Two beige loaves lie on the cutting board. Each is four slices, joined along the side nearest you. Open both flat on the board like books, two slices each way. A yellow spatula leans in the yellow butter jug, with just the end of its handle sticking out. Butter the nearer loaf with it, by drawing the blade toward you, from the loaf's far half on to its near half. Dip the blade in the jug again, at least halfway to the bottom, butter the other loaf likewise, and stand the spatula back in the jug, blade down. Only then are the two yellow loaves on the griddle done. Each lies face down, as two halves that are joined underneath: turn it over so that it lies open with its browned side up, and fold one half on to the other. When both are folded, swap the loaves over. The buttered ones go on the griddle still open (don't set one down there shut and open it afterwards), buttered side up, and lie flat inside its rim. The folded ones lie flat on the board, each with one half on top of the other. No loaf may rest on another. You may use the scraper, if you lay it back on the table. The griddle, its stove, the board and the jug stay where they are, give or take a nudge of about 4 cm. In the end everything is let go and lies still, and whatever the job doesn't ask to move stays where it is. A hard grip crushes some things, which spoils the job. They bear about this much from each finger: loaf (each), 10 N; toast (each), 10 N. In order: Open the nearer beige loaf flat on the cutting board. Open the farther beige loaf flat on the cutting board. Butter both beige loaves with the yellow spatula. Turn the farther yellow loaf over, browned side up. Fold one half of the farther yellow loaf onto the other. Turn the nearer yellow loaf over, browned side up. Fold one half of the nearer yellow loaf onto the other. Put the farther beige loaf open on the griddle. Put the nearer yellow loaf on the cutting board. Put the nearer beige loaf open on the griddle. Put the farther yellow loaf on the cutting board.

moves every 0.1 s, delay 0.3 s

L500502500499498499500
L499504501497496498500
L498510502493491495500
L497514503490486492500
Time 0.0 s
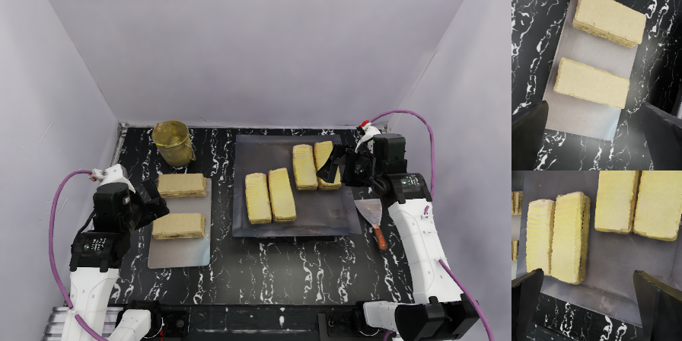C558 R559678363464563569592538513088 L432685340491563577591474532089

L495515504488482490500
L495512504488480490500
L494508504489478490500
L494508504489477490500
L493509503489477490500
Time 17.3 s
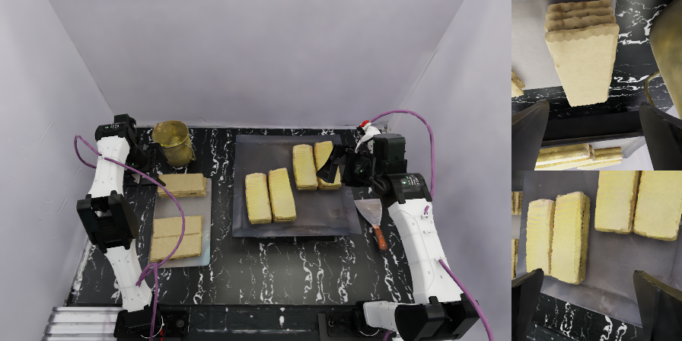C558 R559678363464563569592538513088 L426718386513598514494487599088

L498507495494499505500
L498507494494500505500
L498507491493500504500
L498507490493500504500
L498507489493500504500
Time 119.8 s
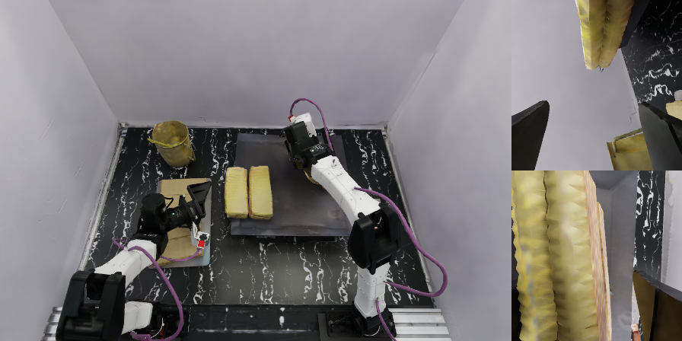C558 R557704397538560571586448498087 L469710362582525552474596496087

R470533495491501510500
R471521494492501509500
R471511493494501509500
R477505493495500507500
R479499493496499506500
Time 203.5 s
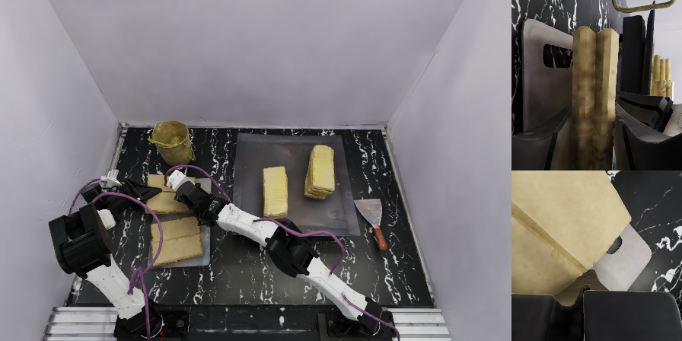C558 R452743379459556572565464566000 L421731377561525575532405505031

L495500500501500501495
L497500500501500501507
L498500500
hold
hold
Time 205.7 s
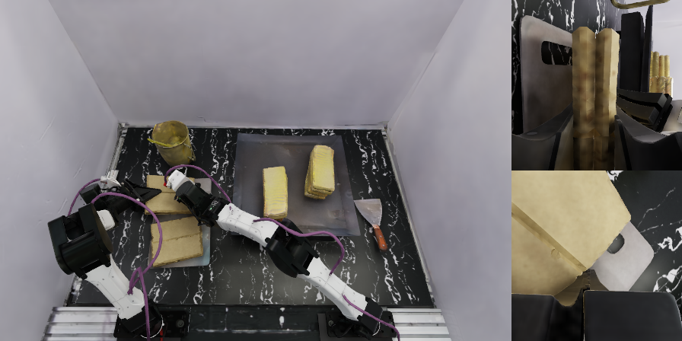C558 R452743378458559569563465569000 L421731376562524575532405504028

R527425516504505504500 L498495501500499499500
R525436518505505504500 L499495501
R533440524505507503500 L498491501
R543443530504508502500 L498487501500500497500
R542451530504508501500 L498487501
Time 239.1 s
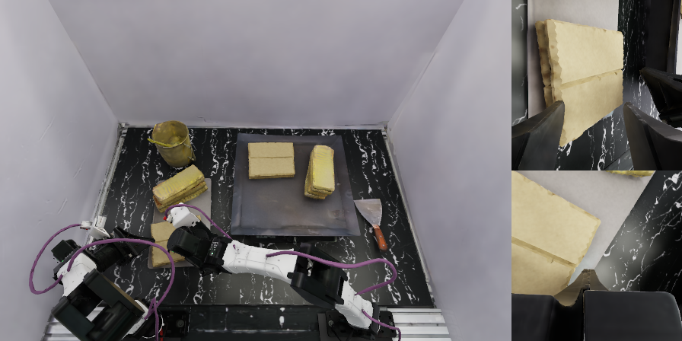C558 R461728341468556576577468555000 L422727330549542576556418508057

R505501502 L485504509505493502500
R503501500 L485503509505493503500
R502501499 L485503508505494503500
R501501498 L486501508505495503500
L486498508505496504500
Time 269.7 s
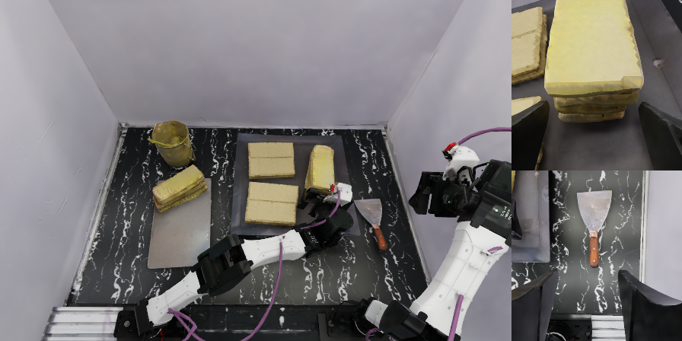C558 R612668338501571570600500498059 L559714368512516598597519485087

L506501524504502500500
L506499524504501500500
L505498522504501499500
L505497519503501499500
L504495514
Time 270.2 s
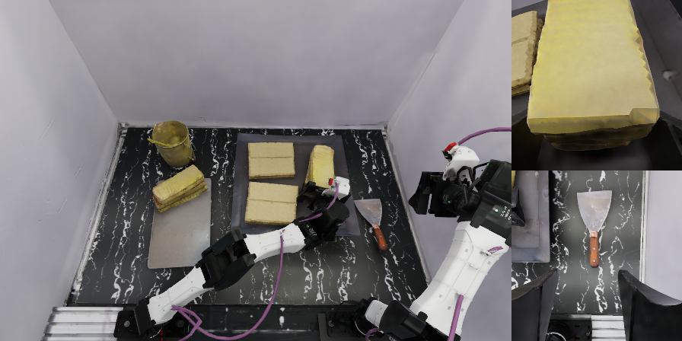C558 R612668338501571570600500498059 L559718376512515598597521485087

L504495513
L503496513
L503497514
L502500515
L502500513502500500500
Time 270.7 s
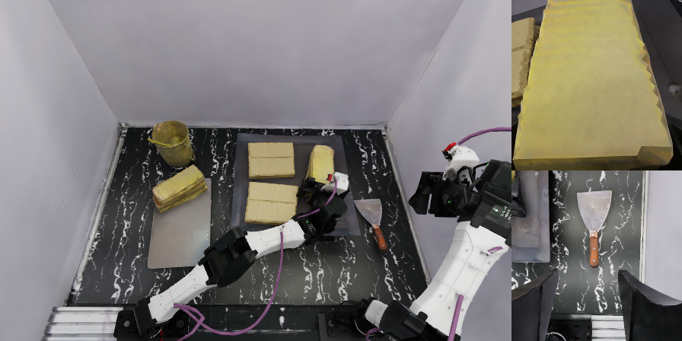C558 R612668338501571570600500498059 L560718379513514598597520485087

L502499510
L502498507
L502496506
L503495506
L502495506
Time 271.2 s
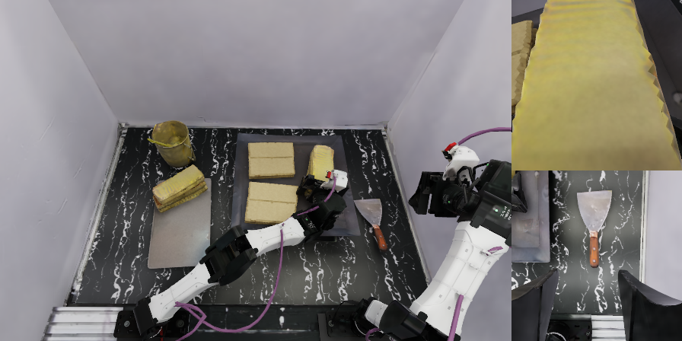C558 R612668338501571570600500498059 L560719382512514598597520485087

L501497504
L499499503
hold
hold
L500501500500500500495
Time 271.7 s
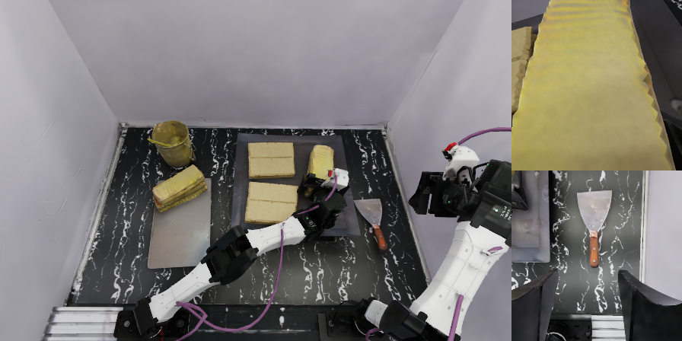C558 R612668338501571570600500498059 L560718383513512598597520485087

L500501500500500500495
L500501499500500500494
L500501499500500500494
L500501499500500500495
L500502499500500501494
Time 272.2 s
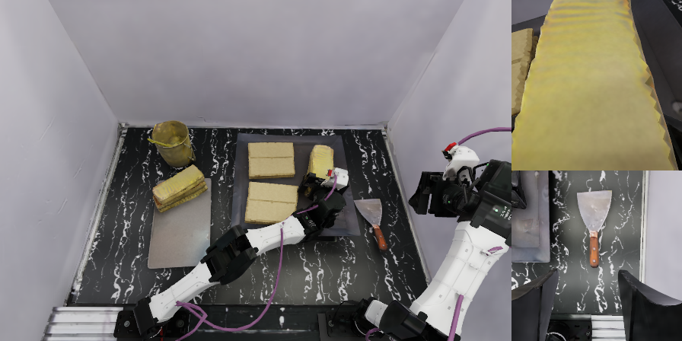C558 R612668338501571570600500498059 L560718384513512598597520485083

L500502499500500501494
L500502499500500501494
L500502499500500501494
L500503499500500501494
L500503499499500501494
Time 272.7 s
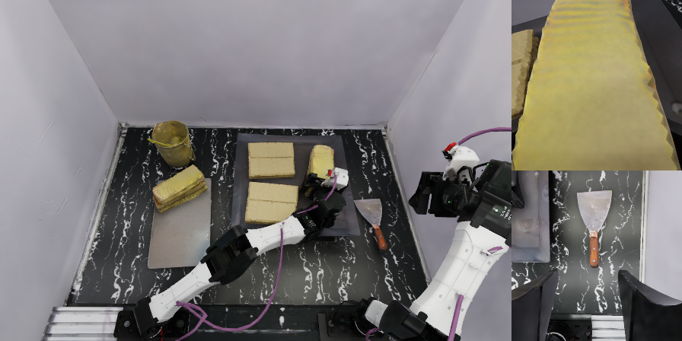C558 R612668338501571570600500498059 L560717384513511599597520485073

L500503499499500501494
L500503499499500501494
L500503499499500501495
L500503499499500501507
L500501499
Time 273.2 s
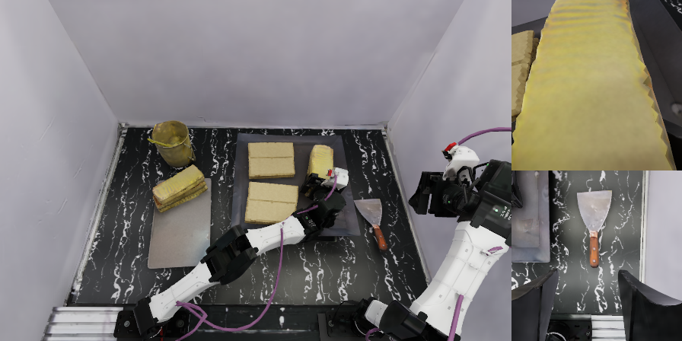C558 R612668338501571570600500498059 L560717384513511599597520485068

L499499499
L498492499
L498485498
L494472496
L491459494
L488445493
L484433491
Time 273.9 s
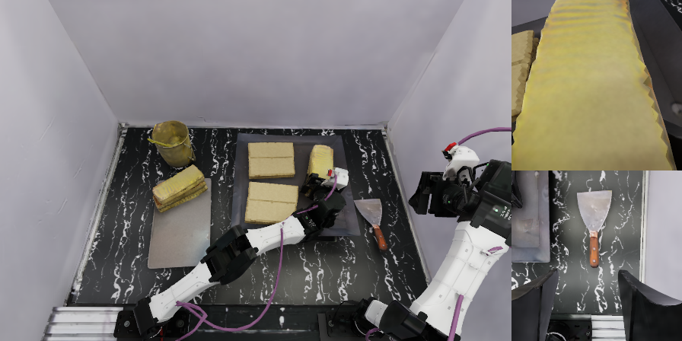C558 R612668338501571570600500498059 L561717384513512598597520485067

L483422491501499497500
L486426493503499494500
L490430495505499491500
L490422495507499488500
L492427496507499488500
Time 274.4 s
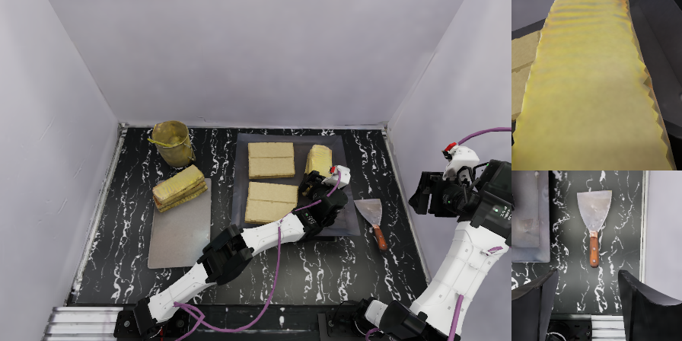C558 R612668338501571570600500498059 L557713382512519597594530482067

L492429497507499488500
L492425497507499487500
L493428497507499487500
L494429497507499486500
L495429498508499485500
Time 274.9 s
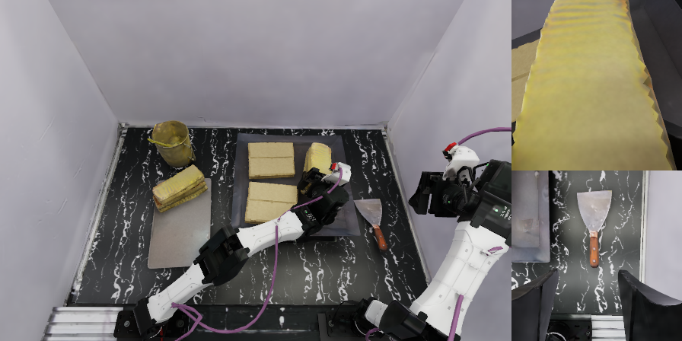C558 R612668338501571570600500498059 L556710381512520597593531482067

L496429499509499485500
L496428499509499484500
L496428499509499484500
L495424498509499485500
L495433498508499486500
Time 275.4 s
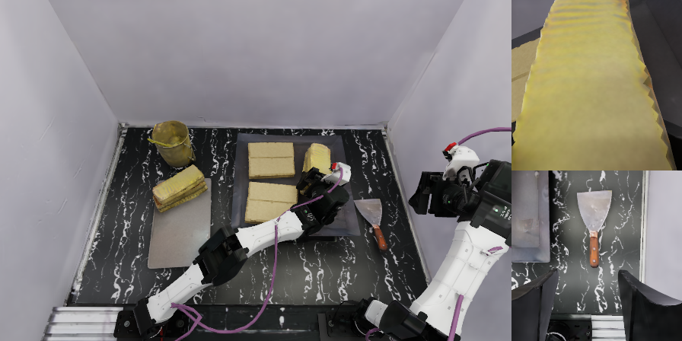C558 R612668338501571570600500498059 L555710380512521597593533482067

L496450499506499489500
L497472499504499493500
L498489500501499497500
L498496500
L498496500
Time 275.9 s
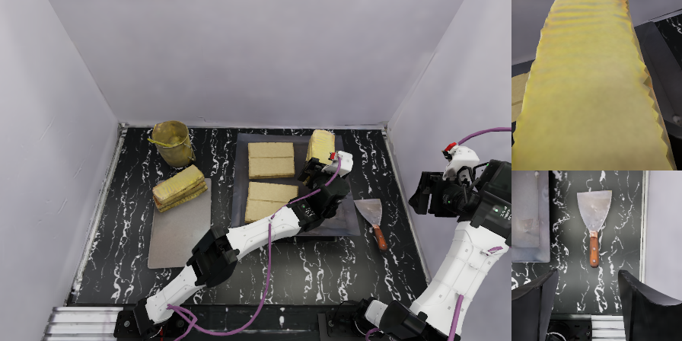C558 R612668338501571570600500498059 L555692380514513598596522484067

L498496500
L498496500
L498497500
L498497500
L498498500
L498498500
L499498500
L499497500
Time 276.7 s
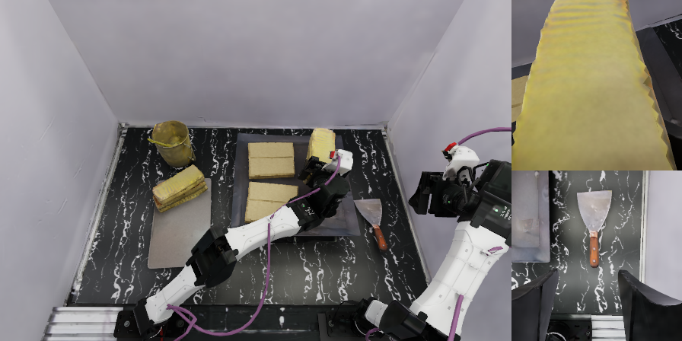C558 R612668338501571570600500498059 L555691380513513598596521484067

L499497500
L499497500
L500497500
L500497500
L500498500
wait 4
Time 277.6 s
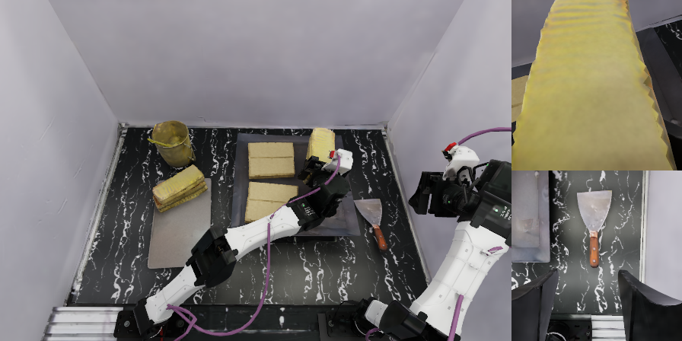C558 R612668338501571570600500498059 L555691380513513598597521484067

L493501497500501500500
L485500494500502500500
L472502489500505500500
L465502486501507500500
L465503487501509499500
L467504487502510498500
L469507486502511499500
